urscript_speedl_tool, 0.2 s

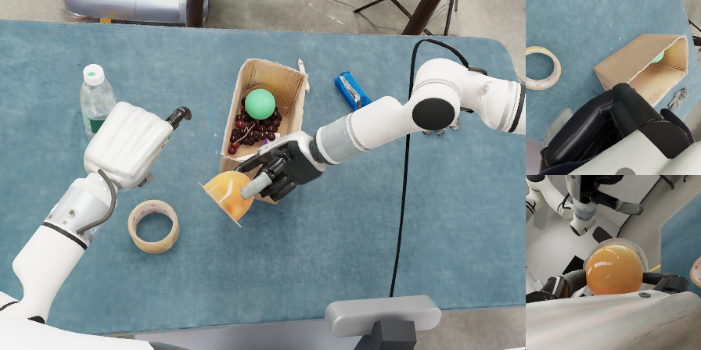R 63 644 293, -82 2 -57, -31 82 47, 59, tips -5 90 125, -20 137 149, -16 82 75, -38 83 72, -49 78 67. L -46 608 336, 42 83 37, 50 -55 67, 93, tips 10 70 136, 32 153 146, 25 75 72, 42 70 77, 58 68 66. Camera 880, 14 89 44, 99 -15 0

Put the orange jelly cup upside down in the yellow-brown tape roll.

speedl(in_tool([-0.032, 0.008, 0.012, 0.33, 0.59, 0.27]), a=5) # right
rq_move(224) # right
set_thumb([0.000, 0.000, 0.000]) # right
set_index([0.000, 0.000, 0.000]) # right
set_middle([0.000, 0.000, 0.000]) # right
set_ring([0.000, 0.000, 0.000]) # right
set_little([0.000, 0.000, 0.000]) # right
speedl(in_tool([-0.111, -0.036, 0.019, -0.31, -0.13, 0.26]), a=5) # left
rq_move(3) # left
set_thumb([0.001, -0.006, 0.003]) # left
set_index([0.000, 0.000, 0.000]) # left
set_middle([0.000, 0.000, 0.000]) # left
set_ring([0.000, 0.000, 0.000]) # left
set_little([0.000, 0.000, 0.000]) # left
